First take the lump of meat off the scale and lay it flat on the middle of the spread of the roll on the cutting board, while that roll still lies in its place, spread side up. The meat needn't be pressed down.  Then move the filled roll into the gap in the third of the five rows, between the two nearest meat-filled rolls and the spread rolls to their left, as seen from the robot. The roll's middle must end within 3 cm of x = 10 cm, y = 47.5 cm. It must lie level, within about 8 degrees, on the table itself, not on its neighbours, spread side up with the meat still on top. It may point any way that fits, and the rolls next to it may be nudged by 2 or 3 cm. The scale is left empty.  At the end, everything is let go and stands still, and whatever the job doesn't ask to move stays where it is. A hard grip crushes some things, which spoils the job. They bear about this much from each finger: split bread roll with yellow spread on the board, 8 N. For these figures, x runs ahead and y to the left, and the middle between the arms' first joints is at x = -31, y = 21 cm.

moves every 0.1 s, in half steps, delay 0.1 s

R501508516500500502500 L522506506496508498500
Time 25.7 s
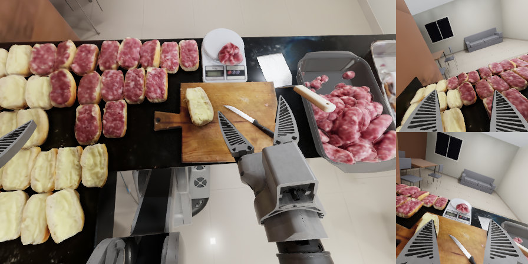C574 R532578287496537593595471515119e516541125 L400578278493537593596528496118e358515135

R502514534498502506500 L545512513494518496500
R500520550497502508500 L563514518492526495500
R500518558499502508500 L567520519490528495500e493522520
R500514550500502506500 L553516516492520495500e497528512
R502516554500502506500e514562559 L547510519494520496500
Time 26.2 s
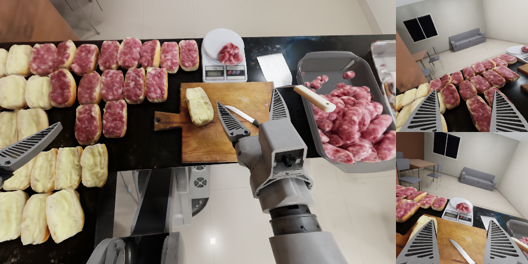C574 R532583296496539592596477514119e516554135 L413581281511543590594524477118e355516139

R504522562499504508500e513566571 L561514520492526493500
R502516556499504508500 L553514518494522496500
R502516558499502508500 L553512518494522498500
R501522566499502510500 L563516518490526495500
R500518558499502508500 L551512520494522498500
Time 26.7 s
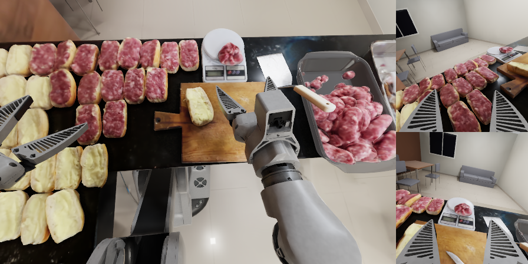C574 R533589310496541591598483512119e517567151 L427585285531548582589516457118e351520149

R500518558499504508500 L551510522496522498500
R501524564497504510500 L565516519490526493500
R502520558497504510500 L553510520494522496500
R500516560499502510500 L550508524496522498500
R500520560499502510500e503520564 L559508520494524496500
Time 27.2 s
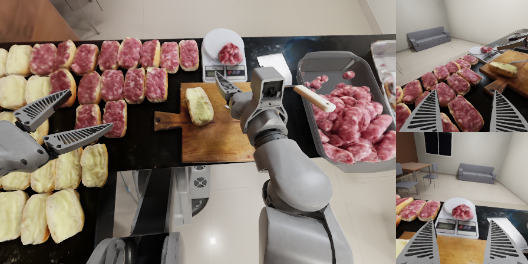C574 R534595324496542591599491509119e516575168 L442590289549552570579509439118e346520166

R500518556499502508500 L548502525496522498500
R504508534 L525496520500512498500
R502506528500502504500 L519494519500510498500e502524522
R502510528 L527504510496512498500e504536522
R504510528498502504500 L520492523502508500500
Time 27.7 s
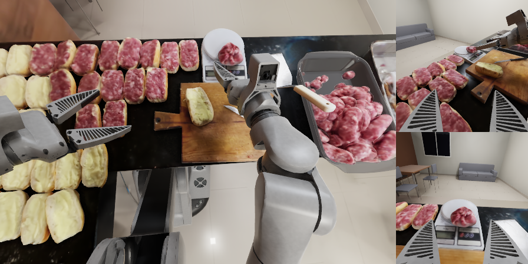C574 R533599334495543590600496508119e516578179 L452593290561553559569502427118e344520181

R502508524500502504500 L515492521502506500500
R501506520 L513498515500506500500
R501504514500502504500 L509498511500506500500e508534505
R503500512 L507498509500506500500e508540499
R501502512e511504511 L509498509
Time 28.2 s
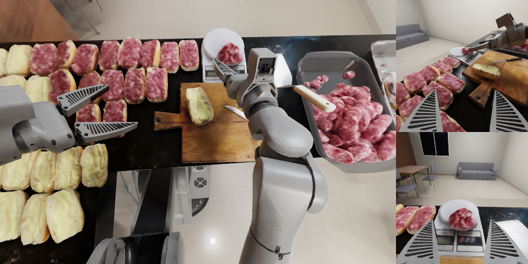C574 R534601339494543590600498507119e515579184 L456593293565553555564501423118e345525186

R501504512e511504509 L508500507498502498500
R503506510 L508500507498504498500
R501504510500500502500 L506502504
R502500506 L502500504e504514500
R500496504 L500502502e504514498
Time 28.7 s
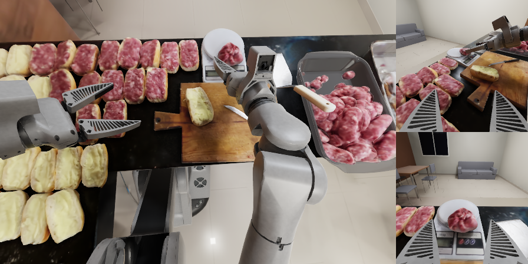C574 R534602341495544590600500506119e517579186 L459593294567553553562500422118e346528187

R498496502
hold
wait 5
R499516516502500500491
R500530532504500500491
R502522524
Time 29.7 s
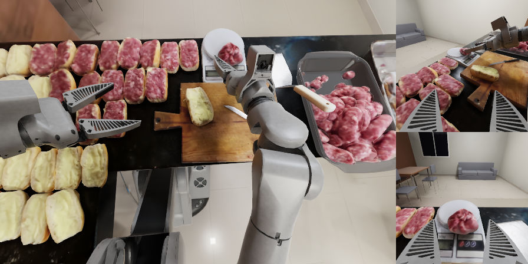C574 R534604343494543590600500507112e516579187 L458593294567553553562500422118e346530187

R502516522502502500493
R502518526504502500493
R500520526
R503512516
R503508514
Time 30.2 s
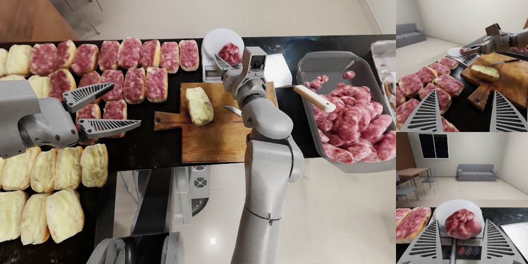C574 R533609349494541591600500507102e516579191 L458593294567553553562500422118e346530187

R503508514
R503506514
R503504512e512502507
R503506512e512502507
R501506510
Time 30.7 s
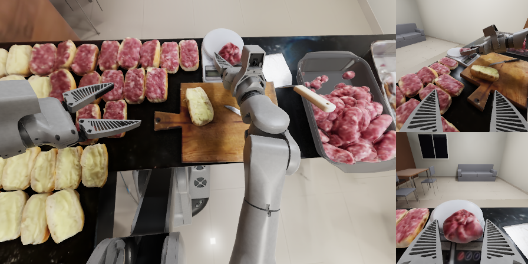C574 R534611352494541591600501506102e516579193 L458593294567553553562500422118e346530187

R499506510
R499504510
R500502506
hold
hold
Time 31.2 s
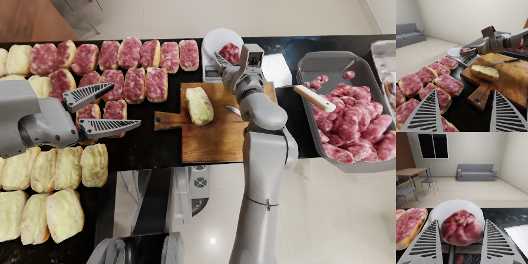C574 R534612354494541591600500506102e517580195 L458593294567553553562500422118e346530187

hold
hold
R500500500500500500466
R500500500500500500466
R500500500500500500485
R500500500500500500495
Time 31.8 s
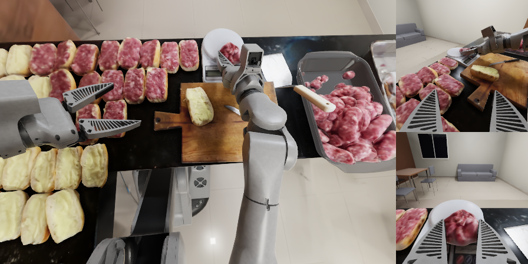C574 R534612354494541591600500506074e517580195 L458593294567553553562500422118e346530187

hold
hold
R498476498504500500506
R496452494506500500500
R489450479508496503500
R480458465506490504500
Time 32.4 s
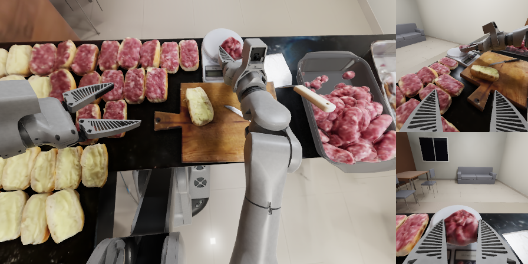C574 R533605354494537593600500507074e518580193 L458593294567553553562500422118e346530187

R475472450504478506500
R472484442501468508500
R470494436501466508500
R467494433501466508500
R481498457500480504500
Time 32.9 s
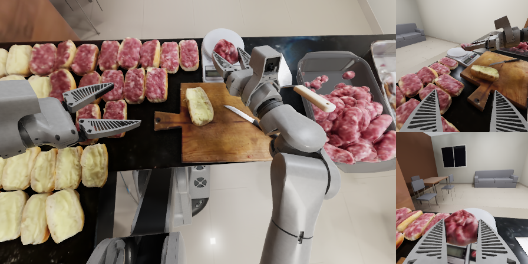C574 R525598341470533590595508530074e526580185 L458593294567553553562500422118e346530187

R481498457500480504500
R470492442501470508500
R483500457500480504500
R483502457500480504500
R470494442499472508500
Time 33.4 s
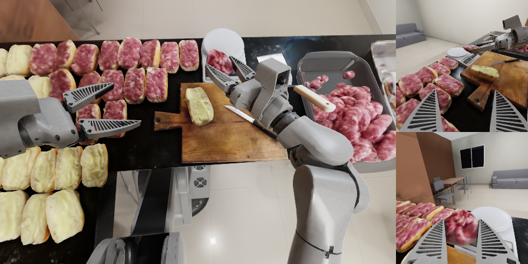C574 R519596330451530582587512548074e535579181 L458593294567553553562500422118e346530187

R483500459500480504500
R481500457500480504500
R472494442501472508500
R483498459500480504500
R487502463500482504500
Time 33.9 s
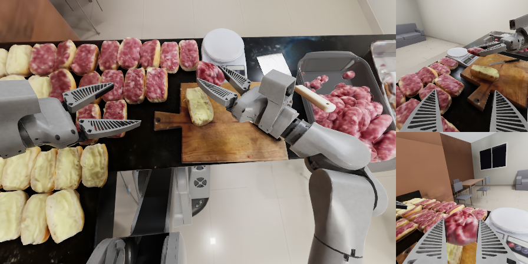C574 R512594318433525569574516566074e542578179 L458593294567553553562500422118e346530187

R479500456500478506500
R485504463500480504500
R488506471502486504500e535490492
R490508475502490502500e533488484
R494518475498494500500
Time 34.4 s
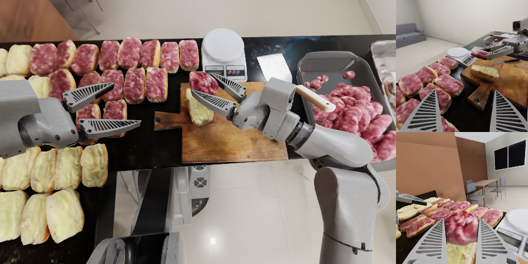C574 R507594310422521558562519576074e548577179 L458593294567553553562500422118e346530187

R493512479498496500500
R491508481500496502500
R493508483500494502500e525490490
R493508485e531488490
R499512488
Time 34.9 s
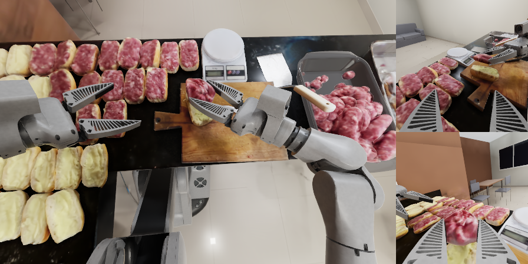C574 R505596306419520555559520579074e552575177 L458593294567553553562500422118e346530187

R497508488500496500500
R495504490
R497502492e516492495
R498500494e514494495
R502506496
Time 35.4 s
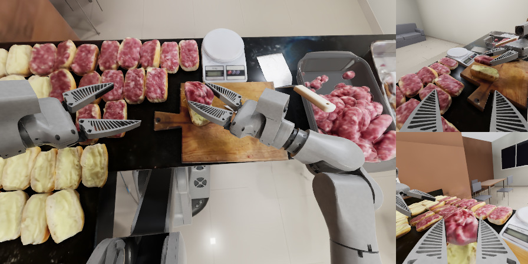C574 R505597304418520554557519580074e554574176 L458593294567553553562500422118e346530187

R500504498
R500504498
R500504498
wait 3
R500514498496502498500
R500524498494502496500
R500526496494502494500
R500518498496502496500
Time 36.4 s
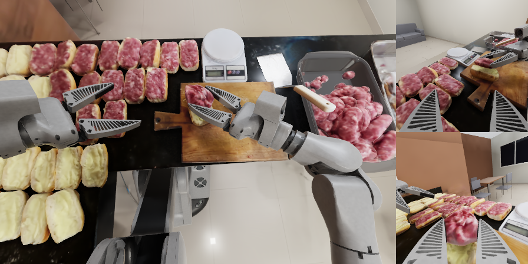C574 R505600304419523554558520579074e555573175 L458593294567553553562500422118e346530187

R500514498
R500514498498502498500e512494495
R500514500e512494495
R500508498
R500506500
